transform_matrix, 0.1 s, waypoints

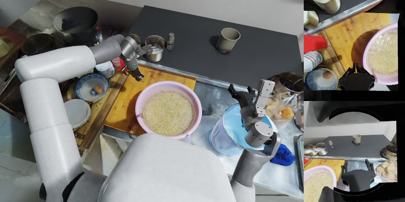R 575 -219 256, 95 16 -26, 17 -99 -1, 72. L 536 264 153, 19 -8 -98, -30 -95 2, 3. Camera 47 30 861, 47 15 -87, 32 -95 1
right matrix: 0.260 0.166 0.951 0.575 0.034 -0.986 0.163 -0.219 0.965 -0.011 -0.262 0.256; gripper: 0.072
left matrix: 0.933 -0.303 0.193 0.536 -0.294 -0.953 -0.077 0.264 0.207 0.016 -0.978 0.153; gripper: 0.003

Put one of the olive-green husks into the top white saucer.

left matrix: 0.947 -0.228 0.227 0.543 -0.221 -0.974 -0.058 0.302 0.234 0.005 -0.972 0.153; gripper: 0.002
